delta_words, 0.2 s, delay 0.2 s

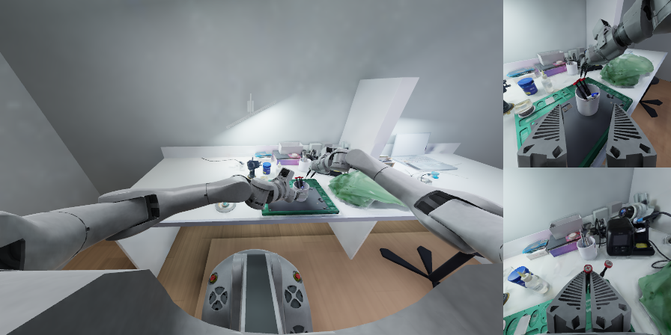R 386 461 785, 5 60 80, 96 20 -21, 7. L 214 450 556, 57 50 65, 75 0 -66, 118. Base. Camera 577, 0 50 87, 100 0 0

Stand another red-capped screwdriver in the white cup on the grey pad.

R left 13 up 49 near 11 tipnear 2 ccw 2 tipright 3 close 7 L right 0 tipaway 0 open 1 B500500500
